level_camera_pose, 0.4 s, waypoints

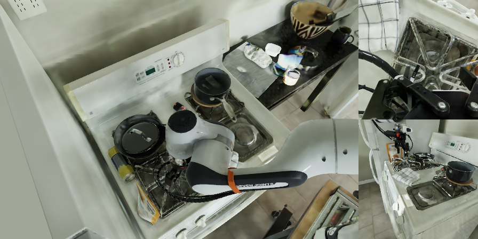R 6 823 302, 0 100 -1, -59 -1 -81, 87. Camera 950, 0 84 54, 100 0 0
R502706326500600499441499419087

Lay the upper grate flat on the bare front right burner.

R492709330500600501441500419088
